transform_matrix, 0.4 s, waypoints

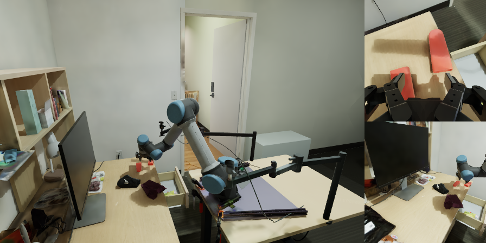R 429 -498 61, -8 -54 -84, -94 33 -13, 65. Camera 556 931 813, -27 -91 -30, -96 29 0
matrix: -0.345 -0.935 -0.080 0.429 -0.771 0.331 -0.544 -0.498 0.535 -0.126 -0.835 0.061; gripper: 0.065

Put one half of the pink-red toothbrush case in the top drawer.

matrix: -0.043 -0.999 -0.027 0.489 -0.811 0.050 -0.583 -0.498 0.584 -0.003 -0.812 0.079
